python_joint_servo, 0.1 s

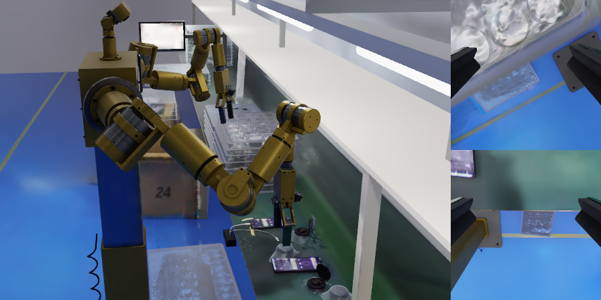R joints -47 41 86 -99 57 136 28, 428 -461 200, 0 0 -100, 1 -100 0, 91. L joints 16 47 -56 -110 -87 128 -45, 399 430 281, 12 -13 -98, -47 -88 6, 85. Camera 83 -1766 958, 13 93 -34, 99 -14 0
right.servo_j([-0.828, 0.709, 1.501, -1.736, 1.000, 2.366, 0.484])
right.gripper.move(0.091)
left.servo_j([0.279, 0.822, -0.971, -1.914, -1.516, 2.232, -0.792])
left.gripper.move(0.085)

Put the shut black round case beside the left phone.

left.servo_j([0.252, 0.839, -0.990, -1.877, -1.500, 2.209, -0.617])
left.gripper.move(0.080)
